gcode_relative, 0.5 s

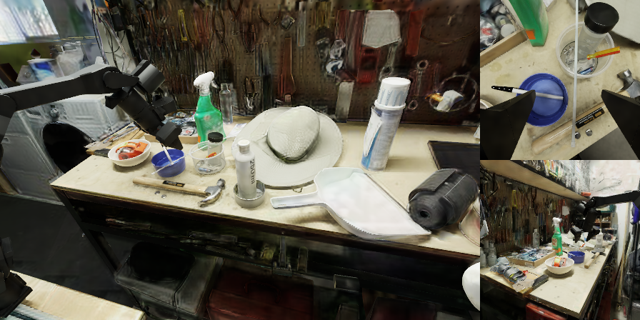R 427 -229 121, 40 -23 -89, -52 -86 0, 85. Camera -101 -617 452, 79 26 -56, 27 -96 -8

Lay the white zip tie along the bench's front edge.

G91 G1 X-3.1 Y-8.0 Z-8.7 A0.1 B0.9 C-1.1 S85.3
